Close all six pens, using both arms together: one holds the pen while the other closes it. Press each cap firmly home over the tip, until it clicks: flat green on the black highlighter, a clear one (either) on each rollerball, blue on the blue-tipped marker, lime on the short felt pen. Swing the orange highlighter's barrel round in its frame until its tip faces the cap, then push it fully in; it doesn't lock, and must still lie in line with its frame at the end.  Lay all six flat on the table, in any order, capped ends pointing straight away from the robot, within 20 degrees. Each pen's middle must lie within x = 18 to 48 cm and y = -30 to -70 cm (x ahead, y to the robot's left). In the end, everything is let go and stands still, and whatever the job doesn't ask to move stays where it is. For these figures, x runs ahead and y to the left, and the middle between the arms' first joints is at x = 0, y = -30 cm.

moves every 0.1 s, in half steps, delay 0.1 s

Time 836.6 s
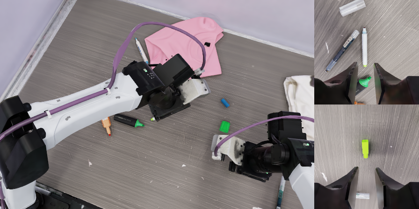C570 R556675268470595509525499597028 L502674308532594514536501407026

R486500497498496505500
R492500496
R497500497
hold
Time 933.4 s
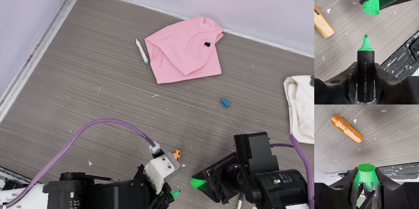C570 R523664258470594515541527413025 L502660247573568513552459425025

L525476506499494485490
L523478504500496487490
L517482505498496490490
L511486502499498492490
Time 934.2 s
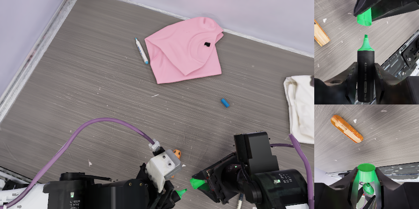C570 R523664258470594515541527413025 L505657248577562515551454427025

hold
R496498495
R490498491
R487496488
R490496489
R493496492
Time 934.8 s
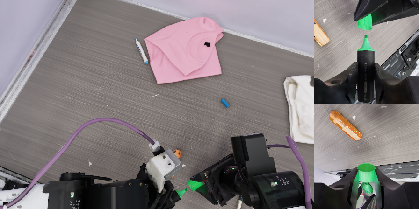C570 R521663256469594515543527414025 L505657248577562515551454427025

R494498494
R494500494
R495500493
R499500496
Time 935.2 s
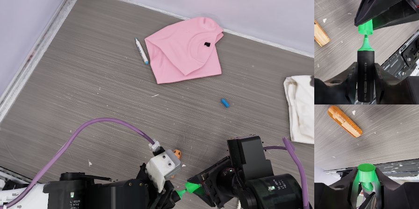C570 R519663255469594515543528414025 L505657248577562515551454427025

R499500498
hold
hold
R504502501
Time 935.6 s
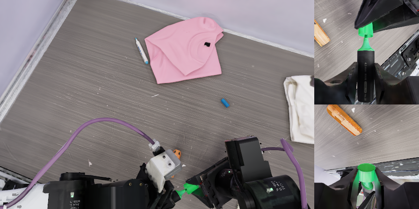C570 R518663255468594514542528414025 L505657248577562515551454427025

R504502501
R504502501
hold
hold
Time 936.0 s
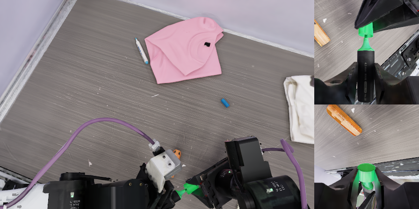C570 R519663255469594515542527413025 L505657248577562515551454427025

hold
hold
hold
hold
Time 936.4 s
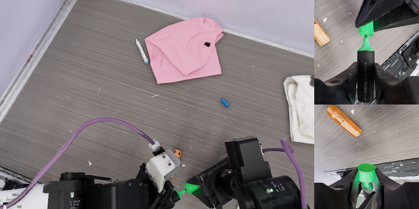C570 R519663255470594515541527413025 L505657248577562515551454427025

R500500500
R503500501
R500500500
R500498500
R497498499
R495498498
R495498498
R492498496
R494498496
R497498497
hold
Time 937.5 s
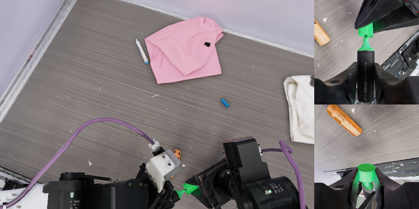C570 R518663255470594515542527413025 L505657248577562515551454427025

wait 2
R501500497485498493490 L504502501512502509490
R501500497474494486490 L508502504524504515490
R501500497463492479490 L512502509537506521490
R504500499458490477490 L514504514546508526490
R507498495457490475490 L516502514548510527490
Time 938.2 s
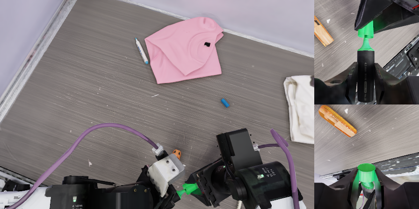C570 R518663254476597503545514412025 L505658248574565520552464423025

R508496493457488475490 L515500512550510527490
R505494492468490482490 L522500513537508519490
R503494490480494490490 L528502518526506512490
R485484482487496505490 L541484519514502497490
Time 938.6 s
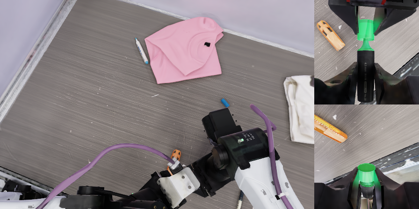C570 R519664255487598485549494413025 L507658249567568529552485416025

R467476474486496516490 L548466521510498486490
R450468467483494523490 L555452523508496476490
R451468469483496523490 L554452519506496476490
R459470474485496523490 L554452519506496476490
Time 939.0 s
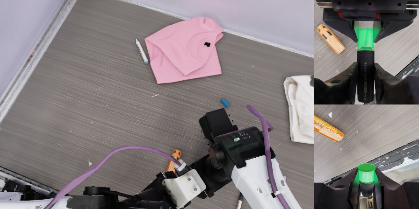C570 R518664254487598483549492413025 L508659249567568530551487415025

R461470476485496523490 L552452520506496476490
R461470476485496523490 L552452520506496476490
R461470476485496523490 L552452520506496476490
R461470476485496523490 L552452520506496476490
R461472476485496523490 L552454520506496476490
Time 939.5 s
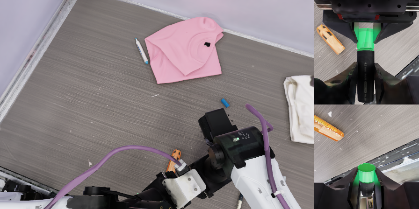C570 R518664254487598483549491413025 L509659249567568530551487415025

R460472476485496523490 L552454520506496476490
R460474476485496523490 L552454520506496476490
R460474476485496523490 L551454518506496476490
R460474476485496524490 L552456520506496476490
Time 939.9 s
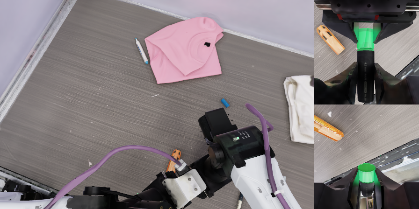C570 R518663254488598483549491413025 L509658249567568530551487415025

R460474476485496524490 L552456520506496476490
R460474476485496524490 L550456520506496476490
R460474476487496524490 L551454518506496476490
R465476479485496524490 L546454515506496476490
R470478481485496524490 L541454513506496476490
R475480484485496524490 L536454511506496476490
R476480485485496524490 L533454509506496476490
R475480484487496522490 L533456509507496478490
R475482484487496522490 L534458511507496478490
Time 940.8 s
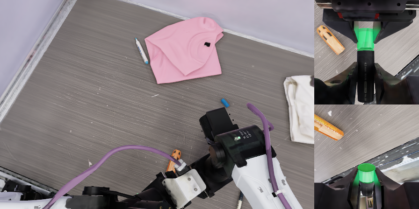C570 R518663254487598482549491414025 L509658249567568530551487415025

R475484484486496520490 L534460513507496478490
R475484484486496520490 L533460514507496478490
R475484484486496520490 L534460513507496478490
R475486484488498519490 L534462511505496479490
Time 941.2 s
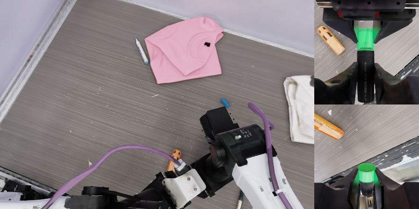C570 R518662254486597481550491414025 L509657249568567530551487415025

R475486484490498519490 L534464511506496481490
R475488484490498519490 L531464510506498481490
R475488484491500516490 L531466508506498481490
R475488484491500516490 L531466508504498482490
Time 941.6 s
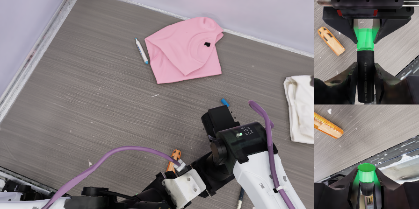C570 R518662254485597481551491414025 L509657249568567531551487415025

R475488484491500516490 L531466508504498482490
R475488484491500516490 L531466508504498482490
R475488484491500516490 L531466508504498482490
R475488484491500516490 L531466508504498482490
R483492487492500513490 L526476508504498488490
R488496491493502511490 L522484507504500492490
R491498493493502509490 L517488507504500494490
R494500496495502508490 L515494505504500499490
R499502496496502506490 L511500507503502501490
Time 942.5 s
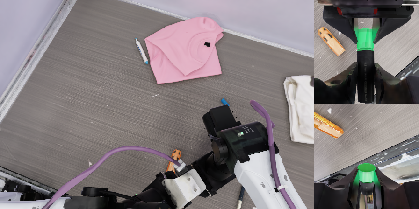C570 R518662254484597480551491414025 L509657249568566531551487415025

R502504499497502503490 L508504505503502503490
R506506500 L506510504503502508490
R504504501 L506510504503502508490
R504506501493504509514 L506510504503502508490
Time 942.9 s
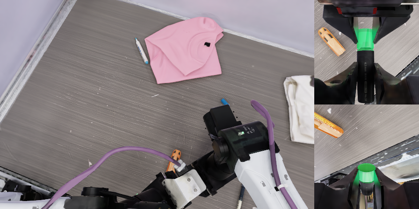C570 R518662254483596480550491414025 L509657249568566531551487415025

R499504498488502515500 L504508505502502506490
R499504496482504528496 L504508505502502506490
R505508502480506533488 L503508503
R512510510487508522491 L503508501
